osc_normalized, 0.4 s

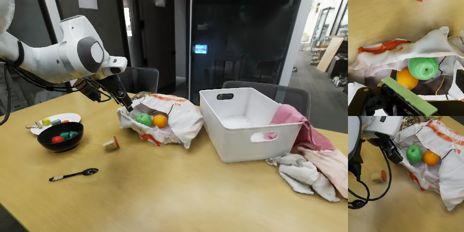R 640 107 165, 39 -8 -92, 42 90 10, 83. Camera 110 -320 455, 82 33 -46, 36 -93 -3

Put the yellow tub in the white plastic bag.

[-0.300, 0.163, -0.110, 0.008, 0.145, -0.245, -0.89]
